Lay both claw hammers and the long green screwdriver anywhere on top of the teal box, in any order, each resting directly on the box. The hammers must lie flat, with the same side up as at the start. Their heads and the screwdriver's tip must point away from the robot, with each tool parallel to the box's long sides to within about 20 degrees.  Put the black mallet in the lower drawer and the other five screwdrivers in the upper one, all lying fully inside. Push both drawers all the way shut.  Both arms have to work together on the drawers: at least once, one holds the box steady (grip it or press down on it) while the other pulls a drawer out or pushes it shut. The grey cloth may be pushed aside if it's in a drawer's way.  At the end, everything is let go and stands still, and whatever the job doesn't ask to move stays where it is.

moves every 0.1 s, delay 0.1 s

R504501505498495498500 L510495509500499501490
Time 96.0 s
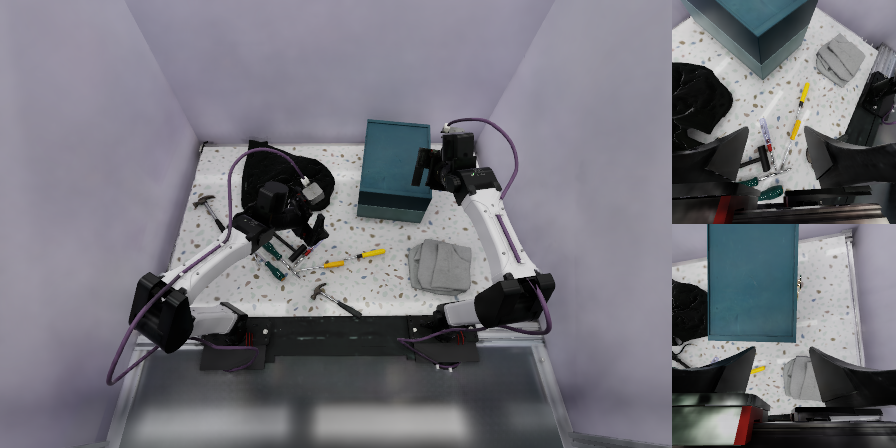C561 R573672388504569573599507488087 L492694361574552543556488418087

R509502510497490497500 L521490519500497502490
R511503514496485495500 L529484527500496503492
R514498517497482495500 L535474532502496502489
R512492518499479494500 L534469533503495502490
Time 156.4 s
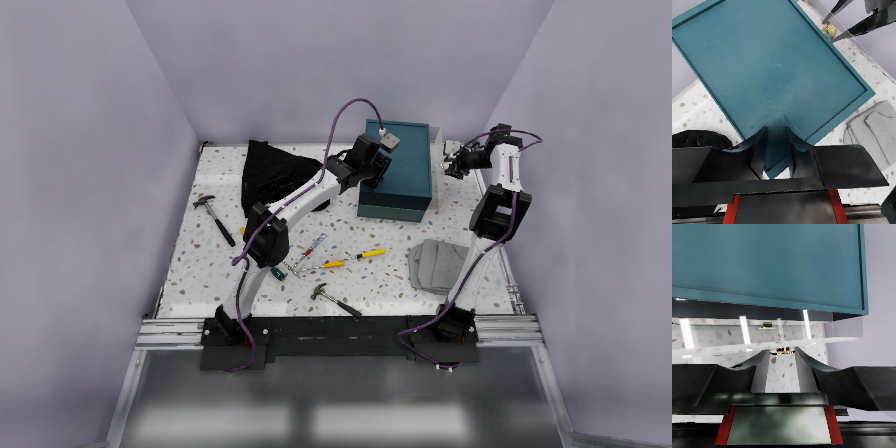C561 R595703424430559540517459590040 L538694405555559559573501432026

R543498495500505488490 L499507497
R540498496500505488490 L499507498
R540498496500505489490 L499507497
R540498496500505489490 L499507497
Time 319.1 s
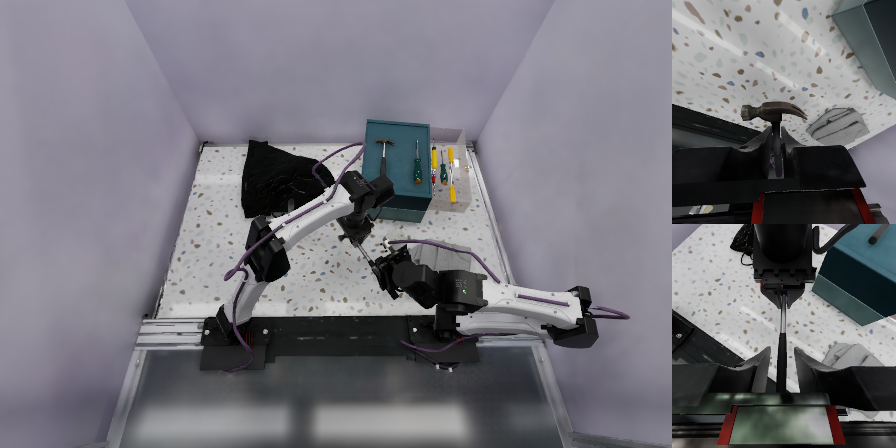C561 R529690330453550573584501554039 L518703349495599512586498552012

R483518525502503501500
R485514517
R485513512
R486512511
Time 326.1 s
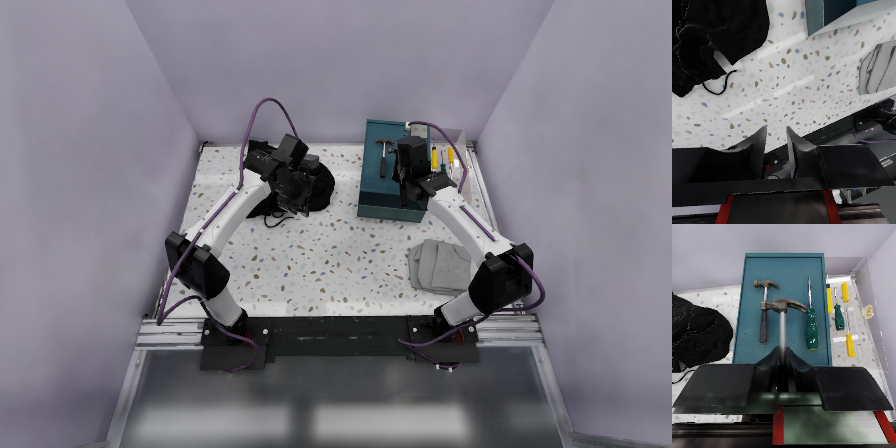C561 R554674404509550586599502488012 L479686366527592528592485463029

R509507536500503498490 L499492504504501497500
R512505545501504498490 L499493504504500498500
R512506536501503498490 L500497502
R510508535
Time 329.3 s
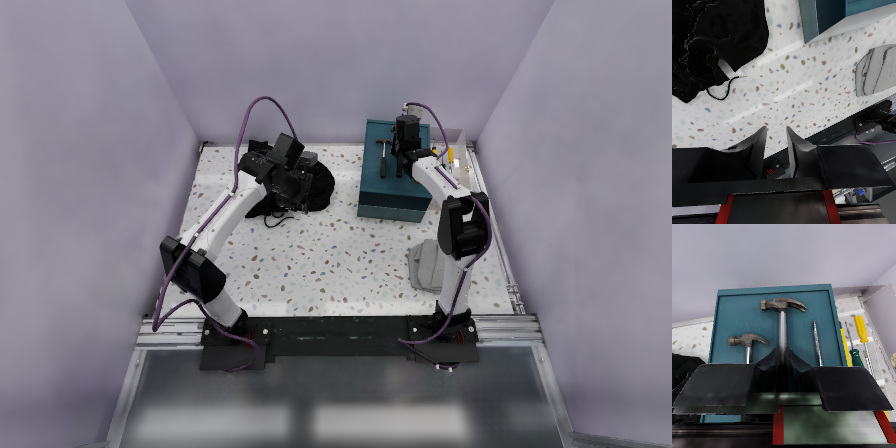C561 R560689440515546587598502482012 L479684367530590532591484461029

R500507497
R500506497
R500506497
R500506497
R500506497
R500506497
R500506497
R500506497
R501506497
R500504497 L513498509504503498500
R501501497 L526497517508506496500
R500499497 L536495525512508495500
R501498498498500500518 L546490531516510493500
R500498499499500500518 L549483536520511492500
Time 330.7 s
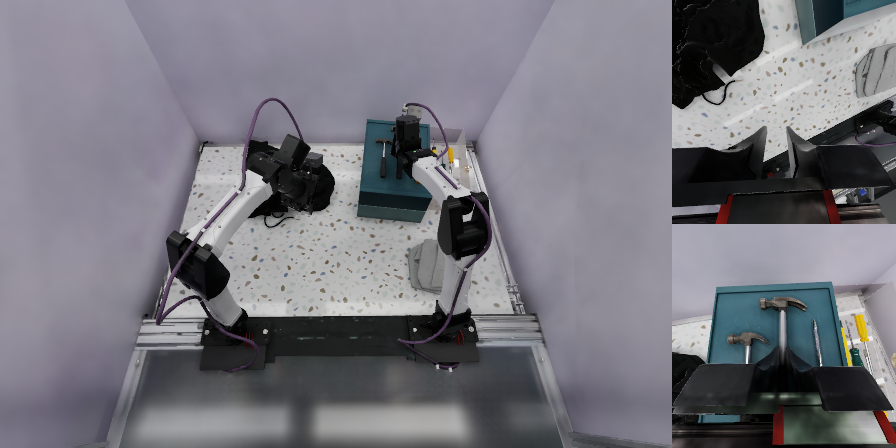C561 R560690439515548586598501482012 L485688369531590531589484457029

R500496500500500500517 L549477539522511492500
R500483492 L550474541524512491500
R498473482 L550473541525512492500
R497465473 L550474540525511492500
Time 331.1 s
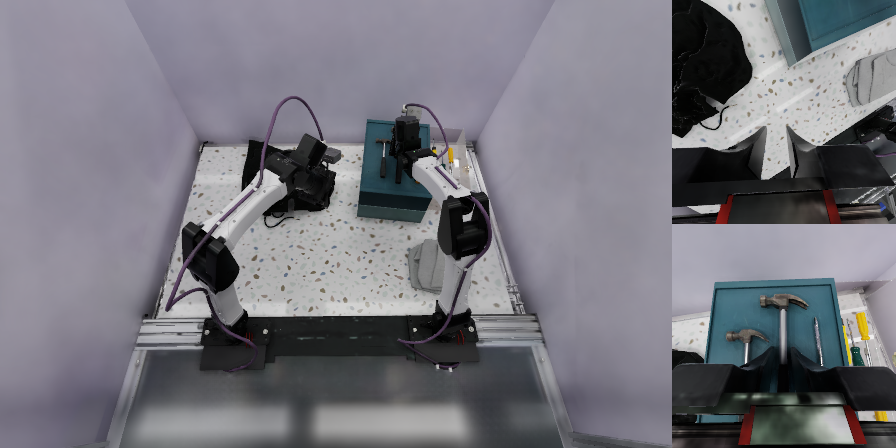C561 R560691438515550586599500483029 L495688376537585538585486449029

R507459468499498500500 L550473540525511492500
R518453469500496500500 L551472540525511492500
R523451473500493500500 L550470540525510492500
R533458478499489500494 L549471539523509493500
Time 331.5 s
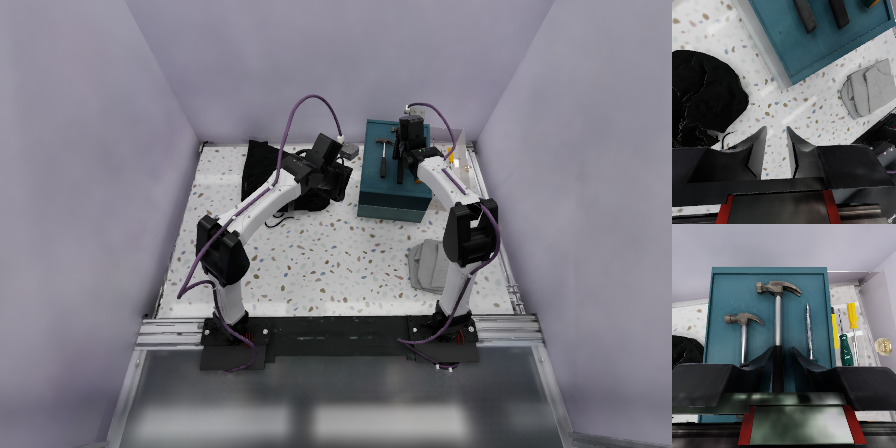C561 R563685429513556582599497487029 L509689386545576547578492439029

R540466482497487499494 L546471536521507493500
R542473485496484499495 L544472534519506493500
R525474491499486500500 L533473526516504494500
R521467493502484500500 L530474523513503495500
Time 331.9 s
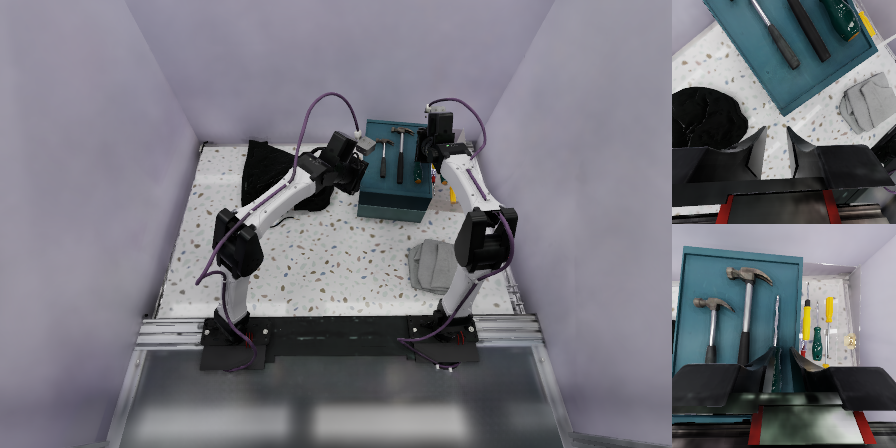C561 R579686423508566575600495494024 L520689393549570552575496434029

R520463495504482500500 L529475522511503495500
R528462494504480500500 L532476523510503495500
R524463497505485500500 L525481516508503497500
R526467496505485500492 L520488511506502498500
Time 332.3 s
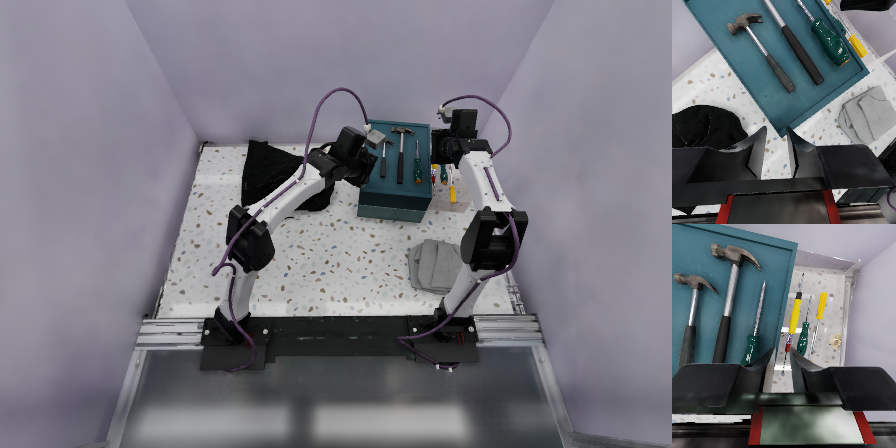C561 R589683420498570571600496507024 L527687400551566555575497433029

R523474496504482500492 L517490509505502499500
R528479495502479500494 L519489511506502498500
R523482498503483500500 L517486509506502498500
R526489498502483500500 L514490506506502498500
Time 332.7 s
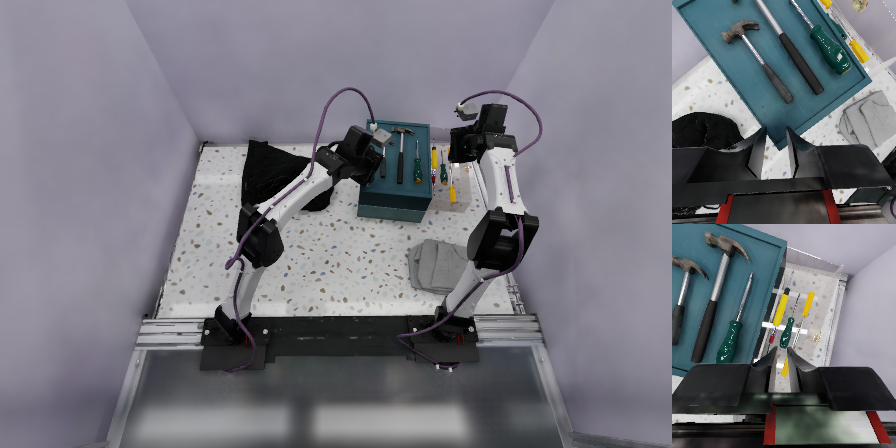C561 R598680418489571569598496519017 L530689402551567555574498433029

R522494495501481501500 L512490504505502498500
R528494495501478501500 L512490506506502497500
R521491498503483501500 L511490506506502497500
R523496495503483501493 L511491506506502497500
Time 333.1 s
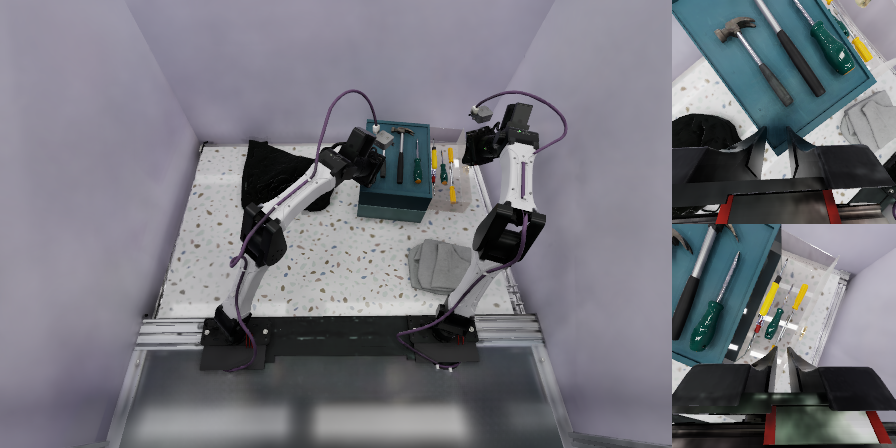C561 R608682416480574564595498532017 L531692402550568554574498433029

R520500494503481502493 L511491506507502496500
R523502496504479502495 L511492506507502496500
R521514498504483502500 L510496506506502497500
R515525496504487502500 L510494505507502497500
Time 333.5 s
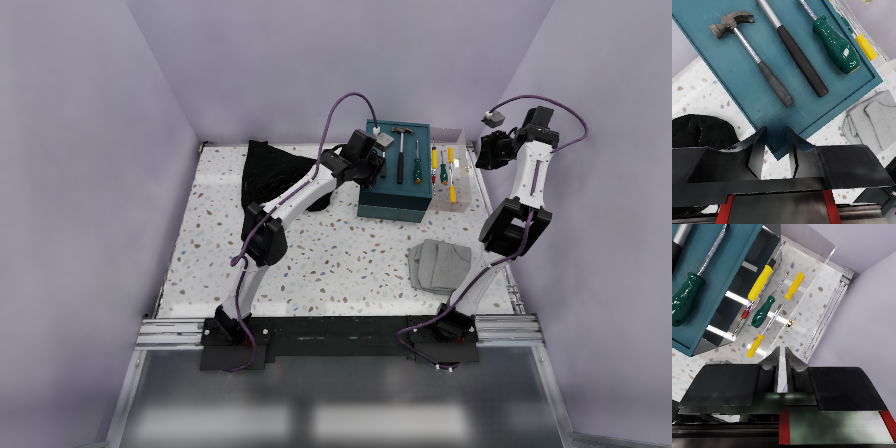C561 R619687413470575558589501545009 L532694402550567554574498433029

R503521499505489502500 L509494504506502497500
R498525504506492502500 L508498503506502497500
R499524511509494500500 L506502500504502499500
R499519514510496499500 L504503499503502499500
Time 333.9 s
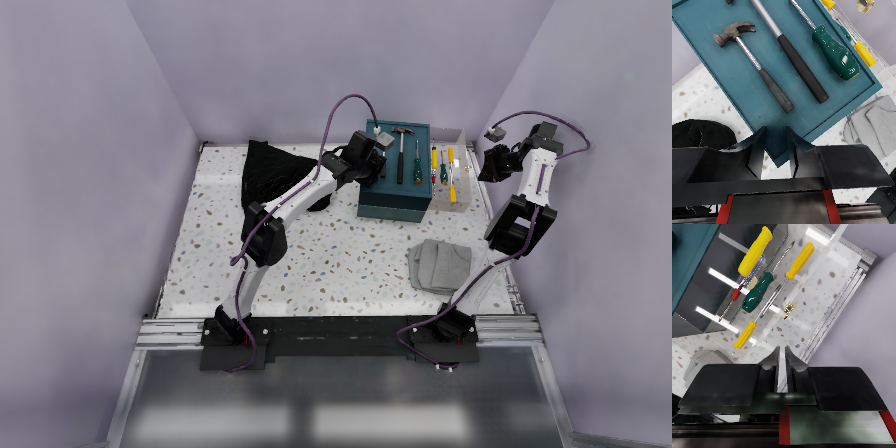C561 R620700409463577552586507551009 L533694404552564557575499433029

R501503515511497498500 L503507498
R503485518513498497500 L503512497
R493481519514493499500 L502512496
R481484517513488501500 L501512496
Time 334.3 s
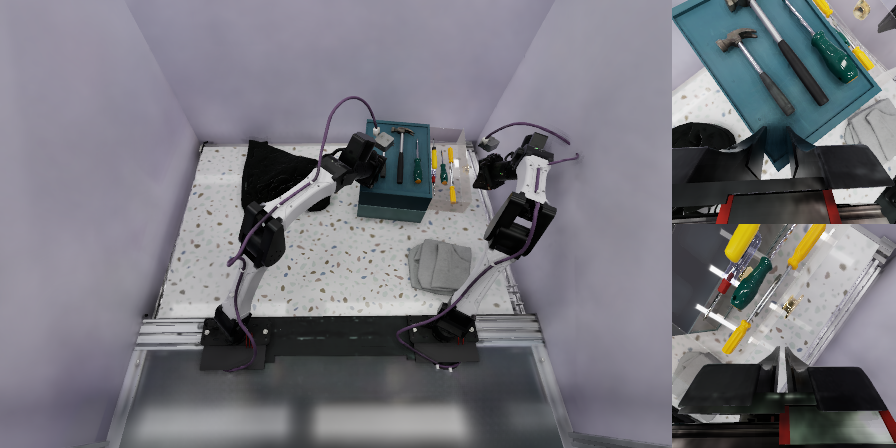C561 R621706410463577553585505552009 L534694405553561559575499433029

R469486516513484503500 L501512495499502503500
R461489516513483504500 L500512495498502504500
R450490516513483506500 L500512494498502504500
R443489517512483506500 L500512494498502504500
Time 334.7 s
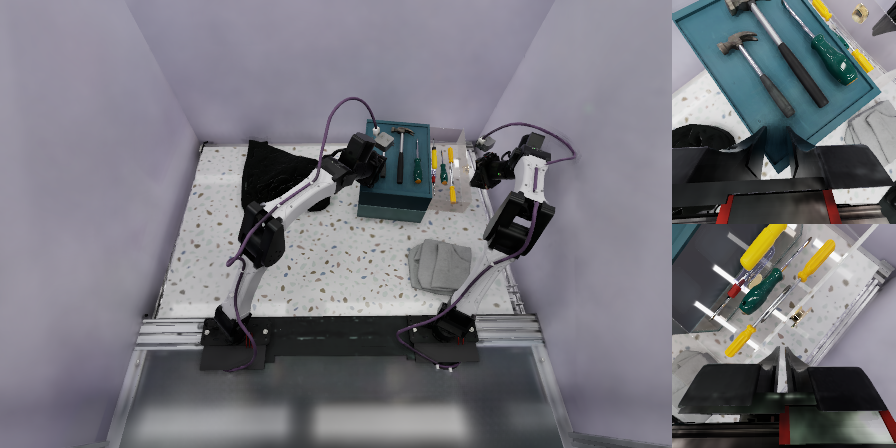C561 R616706411456573552580505560009 L534694405554560559575499434029

R452483516513486505500 L500512494498502504500
R450476517514487505500 L500511494498502503500
R451474517515487505500 L499511495498501503500
R456472515515489505500 L499511495497501503500
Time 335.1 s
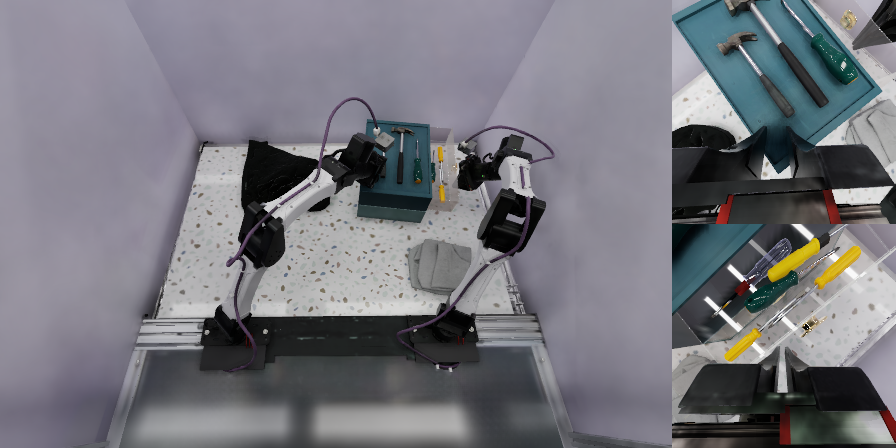C561 R601710412446570547571508570009 L534694405554560560574500433029

R458469515515490505500 L499511495497501503500
R461469514514491505500 L499511495497501503500
R465469514513493505500 L499511495497501503500
R468469513513493505500 L499510495497501503500
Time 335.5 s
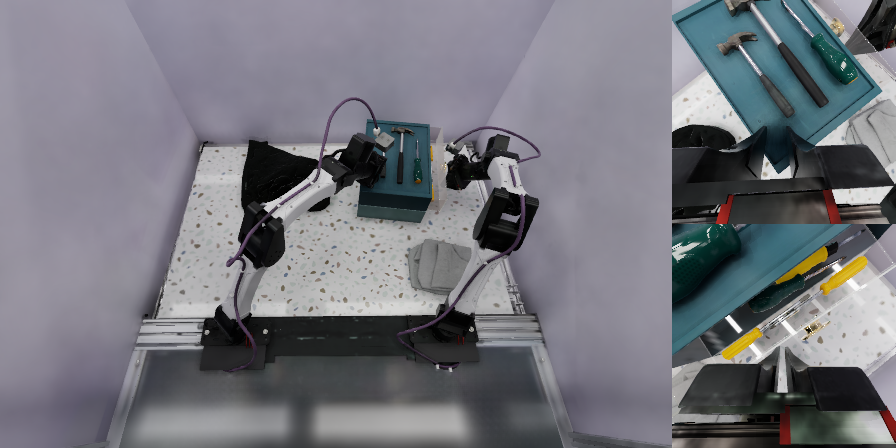C561 R592710414441567545565506576009 L534694405554560560574500433029

R472469511512495504500 L499510495497501503500
R475468510511496504500 L499510496498501502500
R477468510511497504500 L500509496498501502500
R478468510510498504500 L500509496498501502500
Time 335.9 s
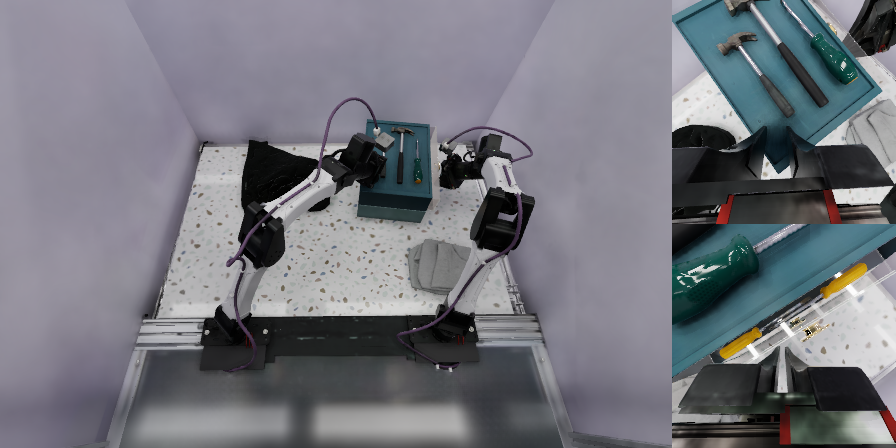C561 R588710415439565545563505578009 L534694405554560560574500433029

R478470509510498503500 L499510495497501503500
R477470509509498503500 L499510495497501502500
R478470509509498503500 L499510495497501502500
R482470508509498503500 L499510496497501502500
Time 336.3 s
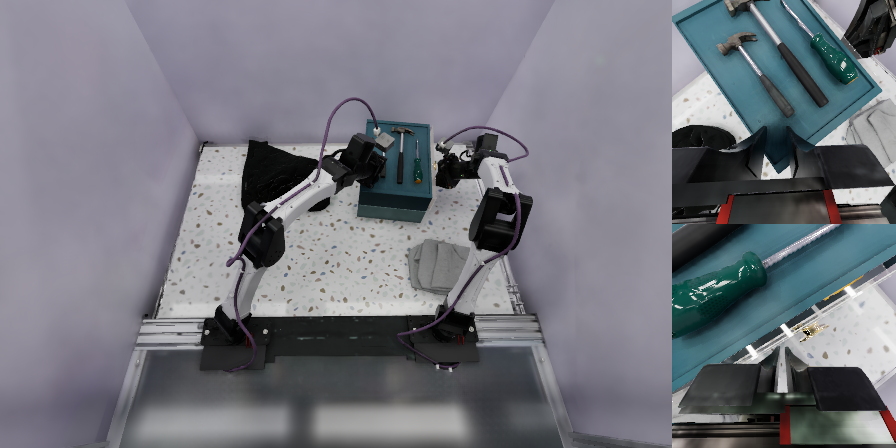C561 R585710415438564545562505578009 L534694405554560560574500433029

R486470507509499503500 L499510495497501502500
R489471507509499502500 L499510495497501502500
R489471507509499502500 L499510495497501502500
R490471507509499502500 L499510495497501502500
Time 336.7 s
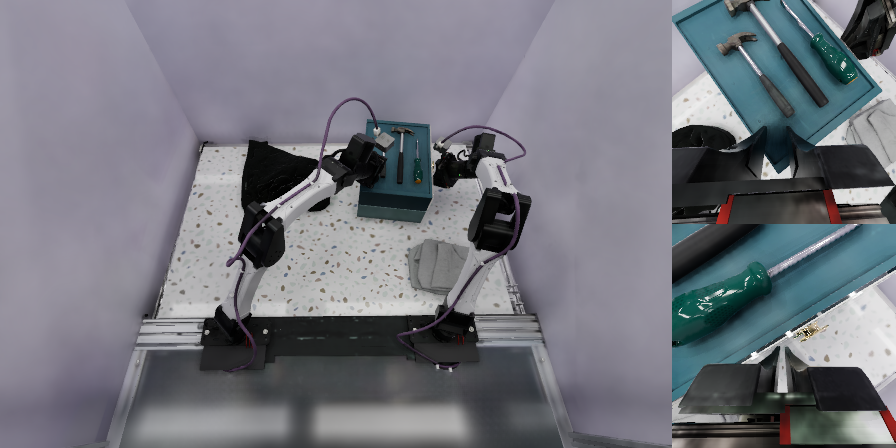C561 R584710416438564545562505578009 L534694405554560560574500433029

R490471506509499502500 L499510495497501502500
R490473506508498502500 L499510495497501502500
R491480505506498502500 L499510495497501502500
R494492503502498502500 L499510495497501502500
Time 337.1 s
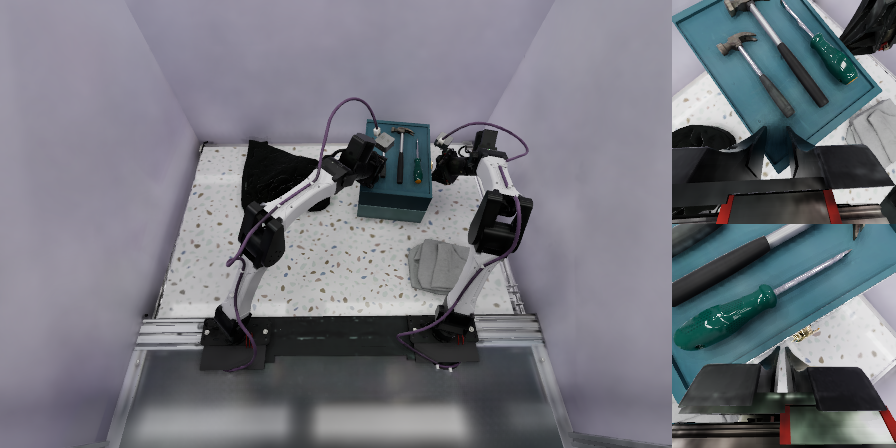C561 R583703417438561549562500578009 L534694405554560560574500433029

R496499502 L499510495497501502500
R496499502 L499510495497501502500
R496499502 L499510495497501502500
R496499502 L499510495497501502500
R496500502 L499510495497501502500
R496501501 L499510495497501502500
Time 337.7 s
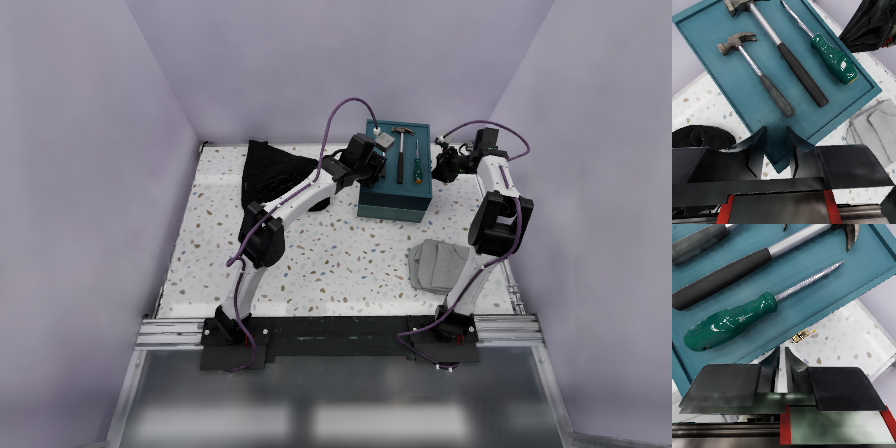C561 R582702417438560550562499578009 L534694405554560560574500433029

R496503500 L499510495497501502500
R496504500 L499510495497501502500
R496504500 L499510495497501502500
R496504500 L499510495497501502500
